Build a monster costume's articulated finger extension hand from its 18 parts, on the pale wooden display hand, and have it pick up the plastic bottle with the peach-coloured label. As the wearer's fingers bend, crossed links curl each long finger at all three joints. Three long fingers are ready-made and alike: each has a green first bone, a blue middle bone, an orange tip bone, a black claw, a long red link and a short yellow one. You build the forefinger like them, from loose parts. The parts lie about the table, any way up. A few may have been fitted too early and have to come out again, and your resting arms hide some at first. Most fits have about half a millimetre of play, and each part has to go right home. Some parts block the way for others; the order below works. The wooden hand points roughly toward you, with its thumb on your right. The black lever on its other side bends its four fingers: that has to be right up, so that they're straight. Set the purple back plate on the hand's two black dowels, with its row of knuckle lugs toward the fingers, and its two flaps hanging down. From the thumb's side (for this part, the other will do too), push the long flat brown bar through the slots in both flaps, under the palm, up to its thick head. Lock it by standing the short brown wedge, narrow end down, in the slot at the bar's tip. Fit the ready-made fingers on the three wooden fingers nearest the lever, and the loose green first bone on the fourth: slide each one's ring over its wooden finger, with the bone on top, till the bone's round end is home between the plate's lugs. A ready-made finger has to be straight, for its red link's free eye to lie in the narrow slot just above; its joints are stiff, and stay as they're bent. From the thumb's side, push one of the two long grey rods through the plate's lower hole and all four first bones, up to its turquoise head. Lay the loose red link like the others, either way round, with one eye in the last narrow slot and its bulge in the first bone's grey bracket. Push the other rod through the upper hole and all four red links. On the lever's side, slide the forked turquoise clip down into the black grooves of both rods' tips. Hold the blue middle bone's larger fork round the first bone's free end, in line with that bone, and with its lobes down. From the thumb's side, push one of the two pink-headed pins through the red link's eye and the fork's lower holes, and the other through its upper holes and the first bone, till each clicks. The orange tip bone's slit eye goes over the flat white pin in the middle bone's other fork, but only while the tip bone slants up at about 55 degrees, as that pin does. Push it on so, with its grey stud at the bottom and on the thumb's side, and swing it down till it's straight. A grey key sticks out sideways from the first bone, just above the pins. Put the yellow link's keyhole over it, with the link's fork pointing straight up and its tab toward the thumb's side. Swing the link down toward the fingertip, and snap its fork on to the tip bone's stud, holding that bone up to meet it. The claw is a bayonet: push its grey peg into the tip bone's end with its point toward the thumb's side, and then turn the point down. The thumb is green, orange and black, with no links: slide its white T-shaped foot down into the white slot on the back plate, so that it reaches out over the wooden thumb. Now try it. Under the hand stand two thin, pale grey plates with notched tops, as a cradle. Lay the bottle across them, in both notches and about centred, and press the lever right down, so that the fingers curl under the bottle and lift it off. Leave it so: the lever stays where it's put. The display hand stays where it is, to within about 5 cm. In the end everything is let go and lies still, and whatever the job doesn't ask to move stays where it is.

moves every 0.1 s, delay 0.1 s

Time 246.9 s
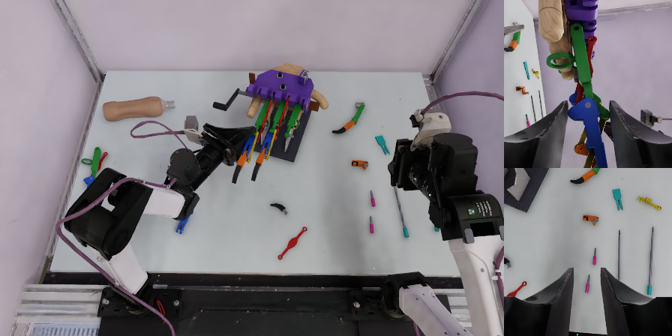C559 R572673354493557582600503506028 L494686384565490575495401490043

L504497507
L504496508
L504496508
L504497508
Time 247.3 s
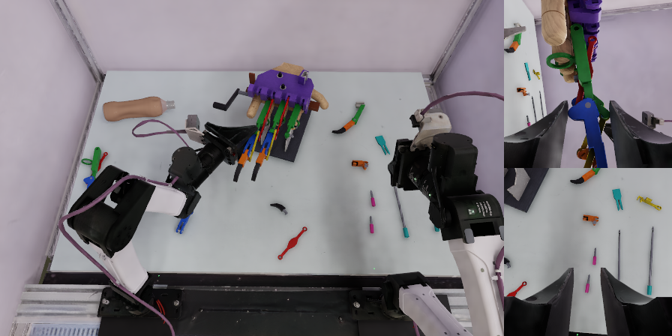C559 R572673354493557582600503506028 L495687386565490575495401490043

L503498508
L503499508
L503499508
L503499508
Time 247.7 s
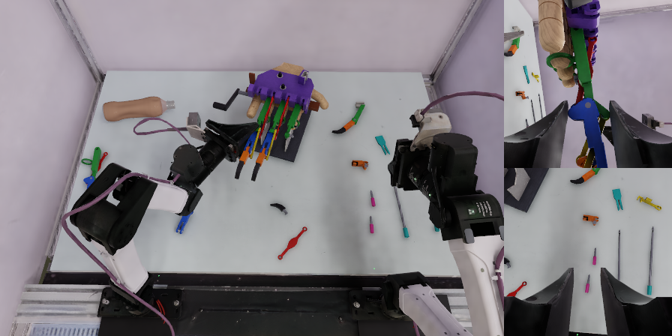C559 R572673354493557582600503506028 L495686387564489576495401490043

L504499508
L504499508
L504499506
L503499504
